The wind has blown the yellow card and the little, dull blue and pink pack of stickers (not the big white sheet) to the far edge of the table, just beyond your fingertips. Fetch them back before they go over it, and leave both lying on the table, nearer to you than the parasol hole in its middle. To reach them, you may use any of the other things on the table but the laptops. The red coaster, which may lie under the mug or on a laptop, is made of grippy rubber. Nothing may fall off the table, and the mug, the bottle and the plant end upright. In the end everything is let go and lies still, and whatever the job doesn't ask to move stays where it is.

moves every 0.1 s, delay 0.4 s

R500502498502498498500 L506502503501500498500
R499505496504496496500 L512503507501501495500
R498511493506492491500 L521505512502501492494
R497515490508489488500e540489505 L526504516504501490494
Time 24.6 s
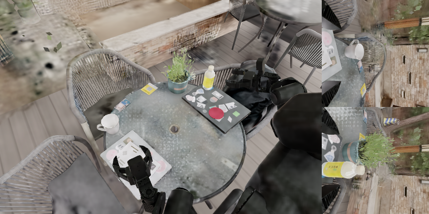C551 R591686456421529554556501583094e663711362 L467683344456525586589500545095e552713263

R498516489509489487500e542486505 L530506518504502489491e510502512
R499518489509489487500 L530505518504502489494e510502511
R498517489509488488500 L529506516504502489493
R498517489509488488500 L530506517504502488495
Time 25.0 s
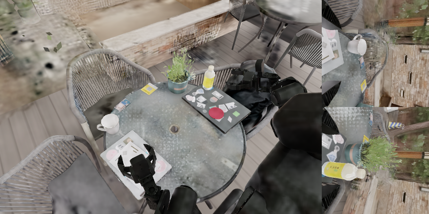C551 R590687454419531549549490587094e670710362 L473685347459527587589491545093e554713266

R498517489508488487500 L529506517504501488493
R498516489508487487500 L526505514504501489495
R498515490508487487500 L526510513503500487493
R499517490507488487500 L527511513503500486495
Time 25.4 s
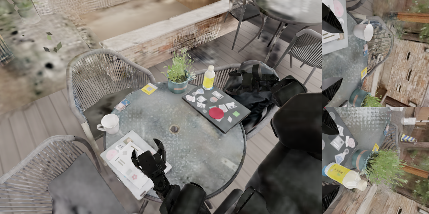C551 R589693450418539541531471590094e684704365 L485688354466529589587473542085e559714271

R498516489507487487500 L528511514503501486493e509500484
R498516489507487487500 L528513515503502486495
R498515490506487487500 L529512516503502487493
R498515490506486488500 L530510517504502487495e514499485
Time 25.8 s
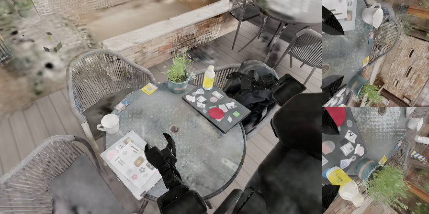C551 R588698446419550531508456589094e693697371 L497690361472529592582457538078e562714269

R499513491506486488500 L531510517504502487493e513498483
R499514491506487487500 L532512516503502487495
R498512491506487487500 L532511516503502487493
R498513491505486487500 L531510517503502486495e511498488
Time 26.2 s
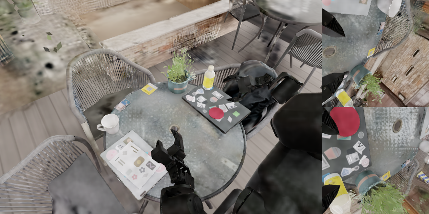C551 R587704442424561522482448584094e699689378 L508693367479528594573441534071e567714265

R498512492505486487500 L531510517503502486493e509497487
R499512492505487487500 L532511516503502487495
R499512491504486487500 L532510516503502487493
R498512491504486487500 L531510517504502487495e509497491
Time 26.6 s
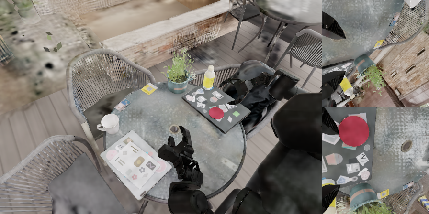C551 R587709438433573513457447573094e700680387 L521697374486526596561427529064e573714261

R498511493504486487500 L531510517504502488493e507497490
R498511492504486487500 L533511516503503488494
R498510494504487487500 L533510516503502487493
R498510493503487487500 L530509516503501487495e506498495
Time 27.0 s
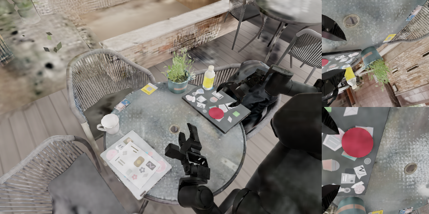C551 R586714434444583506437453561094e699672396 L531700380492524597549416525058e577713258

R497509493503487489500 L530509515502502489493e502499495
R497508494502489491500 L526509513502502491495
R497506495501492492500 L521506511502502492500
R497507495502491491500 L516506508501501493500e494500495
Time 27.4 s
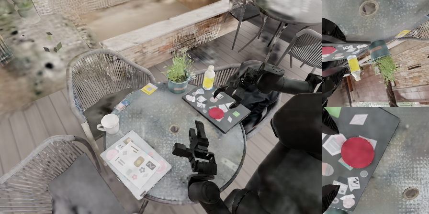C551 R586719431463593501416466542094e691669404 L545703387499518598532407518050e582712256

R498507494502490490500 L512504507502500495500e488501492
R498506495501491492500e484496510 L511503506501501497500
R497505496501492493500e487492510 L506502503
R499505497502493493500 Le483501493
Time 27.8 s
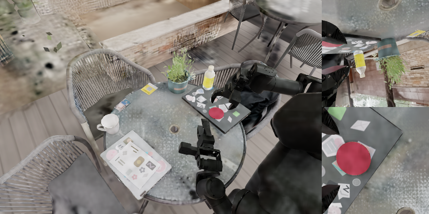C551 R586722428477597500407478528094e683672407 L554706392503516599520403515045e583711256

R499506496501493493500 Le477501491
R499506496501494494500
R498505497501494494500e489492508
R498505496501494494500e489489509 Le481500494
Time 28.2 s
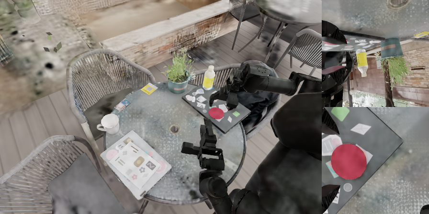C551 R585725426489599499402489515094e677671411 L557707394504514599516402513045e580711254

R500502500501496497500 Le479500493
L502500500
hold
hold
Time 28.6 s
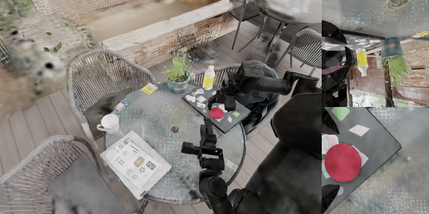C551 R585727425498600500400498506094e672671413 L557707394504514599516402513045e575712252

hold
hold
hold
hold
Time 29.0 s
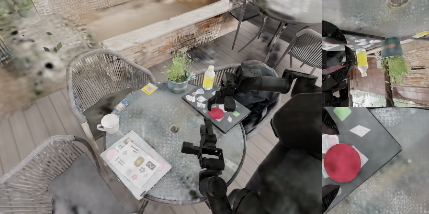C551 R585728424500600500400499504094e671670414 L557707394505514599516402513045e572712251

hold
hold
R499503500500501499500
R498505501
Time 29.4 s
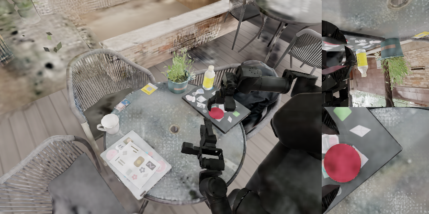C551 R585728425499600500400499504094e671670414 L557707394504514599516402513045e571712251

R498505500
R498505500500500498500e495492505
R497507500e494490506
R498505502
R499505501
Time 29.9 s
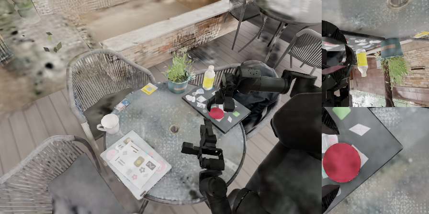C551 R585729425500600500400500505094e670670414 L557707394504514599516402513045e571712251

R498506501499500499500
R498506500
R499506500e497492504
R499506499e498490505
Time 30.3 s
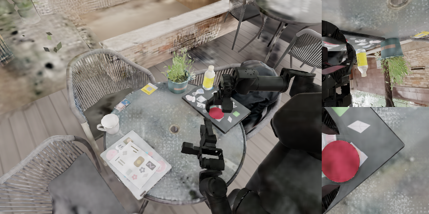C551 R584731425502600500400502505094e668668415 L557707394504514599516402513045e571712251

R501505501
R501506500
R500507500
R500506500
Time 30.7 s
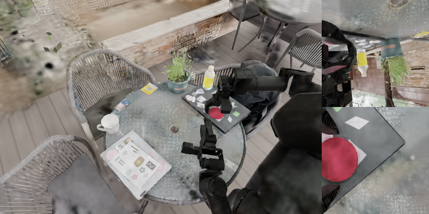C551 R583734425502600499400502505094e667667416 L557707394504514599516402513045e571712251

R500500500
hold
hold
hold
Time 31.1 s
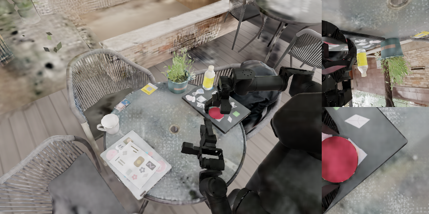C551 R583735425502600499400502505095e667666416 L557707394504514599516402513045e571712251

R500500499500500500485
R500499499500500500485
R499499500500500500473
R500501499500500500476
R501503498500500500480
R501504498500500500480
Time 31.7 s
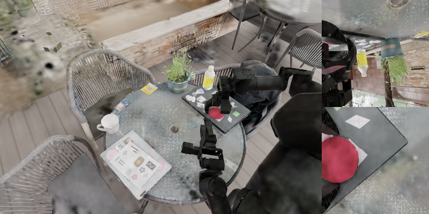C551 R583734426503600499400503505092e667666416 L557707394504514599516402513045e571712251

R501504498499500500481
R500490497
R498476497
R486465493499500504490e496485506
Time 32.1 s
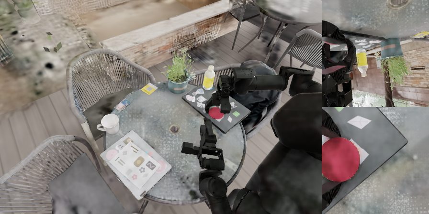C551 R583733426503600500400503505086e667665417 L557707394504514599516402513045e571712251

R475463488498500507490e491485507
R471474485498499506490
R469483482497499506490
R477490485497500505490
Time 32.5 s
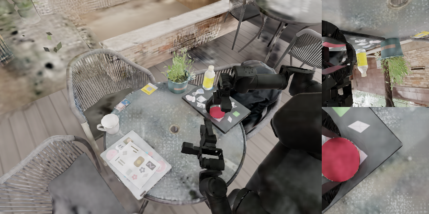C551 R582728424502600498400503505086e666664417 L557707394504514599516402513045e571712251

R479491489497500505490
R478492488497500505490e490494503
R479492489498500505490e490492504
R485494492499500503490
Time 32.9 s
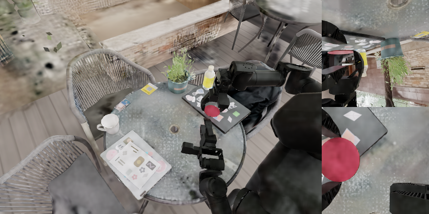C551 R572719418494600494400495505086e661662419 L557707394504514599516402513045e571712251

R488495492499500503490
R489496493
R491496494499500502490
R492496495e496494502
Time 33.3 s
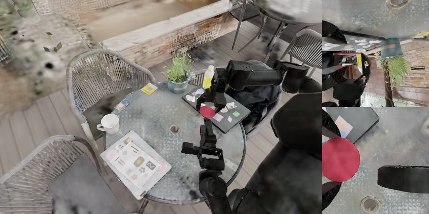C551 R564716414488599490401489506086e657660420 L557707394504514599516402513045e571712251

R493497497499500502490e497492502
R493498497
R494498497499500502490
R495498497
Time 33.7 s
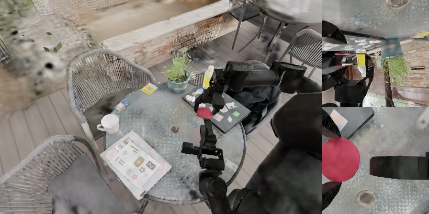C551 R560715411486598489401486506086e655661420 L557707394504514599516402513045e571712251

R497499499
hold
hold
hold
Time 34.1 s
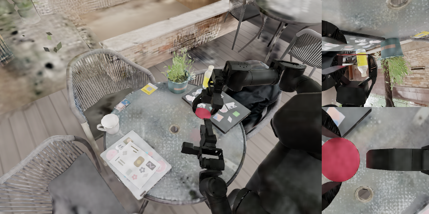C551 R557714410483598487401484506086e654659420 L557707394504514599516402513045e571712251

hold
L500501505500500500490
L500501510500500500490
L501502513500500500482e483502508
L501502512500500500487e478502506
L502503509500501501491
L502502508
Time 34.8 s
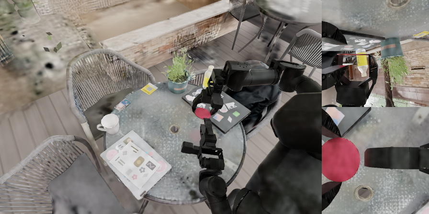C551 R557714410483598487402484506086e654659420 L557707395505514599516402513041e570712252

L500502507500500500492
L500501508500500500493e485500505
L500501508500500500494e481500505
L502502505
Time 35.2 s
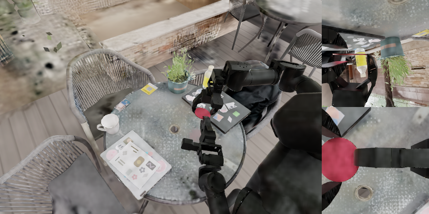C551 R557714410483598487402483506086e654659420 L557707399505514599517402513026e564713255

L502501502500500500480
L500501501500500500481
L500501500500500500487
hold
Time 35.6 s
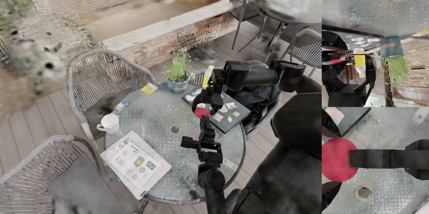C551 R557714410483598487402483506086e654659420 L557707402504514599517402513019e561713257

hold
hold
hold
hold
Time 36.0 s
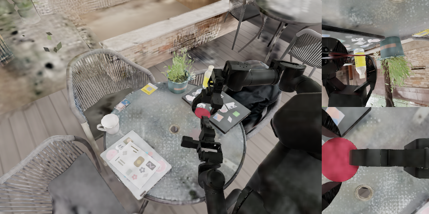C551 R557714410483598487402483506086e654659420 L557708402504514599517402513003e560713257

hold
hold
R501500500500500500514
R501500500500500500509
R500500500500500500507
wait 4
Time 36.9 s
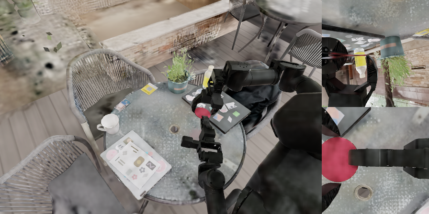C551 R557714409483598487402483506091e654659420 L558708402505514599517402513003e560713257

hold
R502491501
R503482502
R503475501501501504500 L492501503499498499497
R504474499500502508500 L484503505498496499497e488500505
R504482494500502512493 L472504508498493498497e485500508
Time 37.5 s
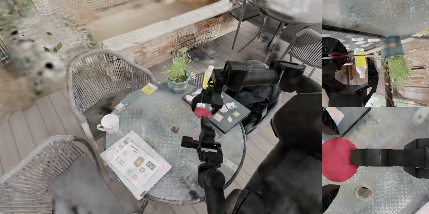C551 R557713409483598487402484506094e654659420 L558708402504514599517402513003e560713257

R503491491500502513493 L468505510497493498497
R504498487499502513490 L465505510497492498497
R504499488499503514493 L462504510498491498497
R504500488499503513492 L463505510498492498497
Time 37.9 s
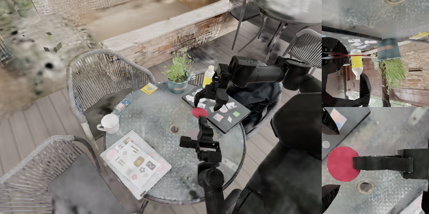C551 R558705409475596488403476508094e659657421 L553709403501516599514402515003e559713258

R503500488499502513494 L463505511497492498497e484499515
R501501488500502513491 L462504511497491498497e482498516
R500502489500503513493 L465504511497492498497
R498502489499503514491 L465505511497492497497
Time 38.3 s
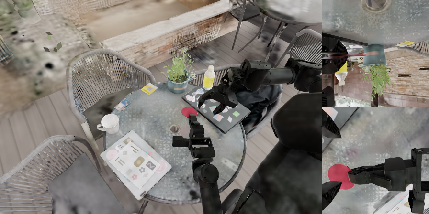C551 R559703405455589488411457512084e672656418 L540711407491520598509403521003e556713263

R498503490499502513494 L463504510497491498497
R496504490500502513491 L462503510497491498497e483496518
R495505489499502513493 L463504510498491498497e480494518
R495507489498502512491 L464503511497492498497
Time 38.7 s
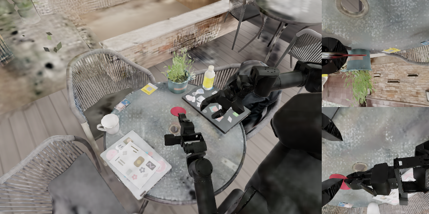C551 R558703401438578490422439516074e682656415 L526714411480525595502403526003e552713270

R494507490499503513493 L465505511497492498497
R493508490499503513491 L463502511498491498497
R493509489499502512493 L462504509497491498497e482491521
R490508490499502513490 L463503510497492498497e478488520
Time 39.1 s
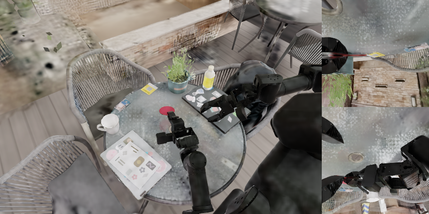C551 R555703398423563493437425519065e687656412 L512716415470530590495405530003e547712277

R490509490499503513493 L463503510497492499497
R490510491498503512490 L464504510497492498497
R489509491498502512493 L463504510497491497497
R491508493499502510493 L462503510497491497497e483483525
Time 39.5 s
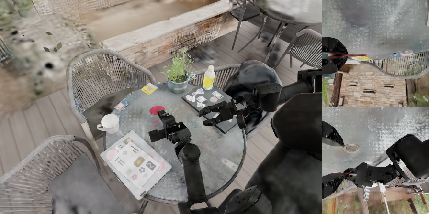C551 R551705395411545496455413521055e689660410 L498719419461535585487407533003e543709286

R495507494499501506500 L465502509497492498497e480482522
R497504497 L476499506498495501497
R499502499 L481500505499496500497
L483502505499496499497
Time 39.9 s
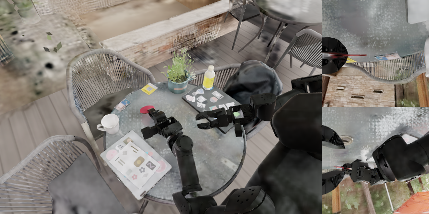C551 R546707392404528499473407524045e687667408 L484722423453541578479409535003e539705295

L481500504499496499497e487486512
L484499504499496499497e485486509
L486498503499497501497
L490498503
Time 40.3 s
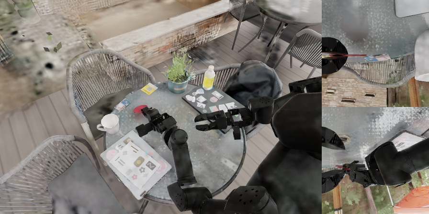C551 R545708391403524500476406525042e686669408 L476723426449544574476410536003e535700301

L491500501499498500497
L491499502
L491498503500498499497e490489506
L490499502500498499497e488489505
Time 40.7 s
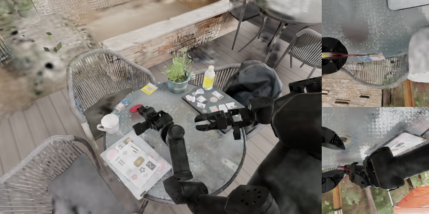C551 R545708391403524499476406525042e686669408 L470723427446546570472411536003e531696305

L491496501
L495498500
L497499499
L497499499
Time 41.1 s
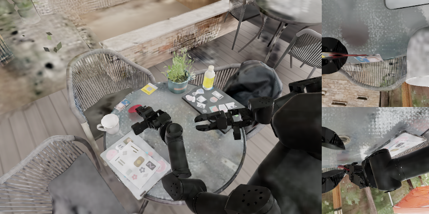C551 R545708391403524499476406525042e686670408 L468724428445547569469412536003e529694307

L497499499
L497499499
L498499500
hold
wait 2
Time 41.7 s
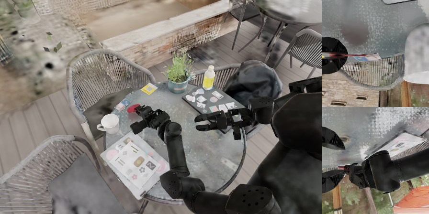C551 R545708391403524499476406525042e686670408 L466724428444547569470412536003e528692308

hold
L487502507
L474504514
L479501509
L479501509
L475505515
L479502509
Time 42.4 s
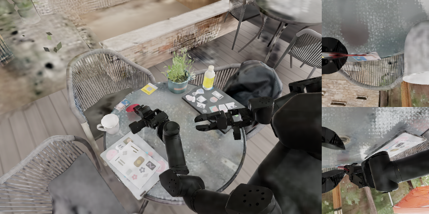C551 R545708391403524499476406525042e686670408 L463725430444547569470412536003e528690310

L492506501
L501515500
L504517498e500497502
L504515496
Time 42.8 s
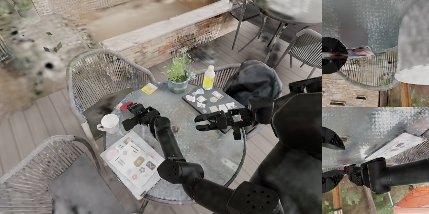C551 R545708391403524499476406525042e686670408 L454726435444547569470412536003e527682319

L514513485497501500497
L523511474497501499497
L529511470498503498497
L531511471498503498497
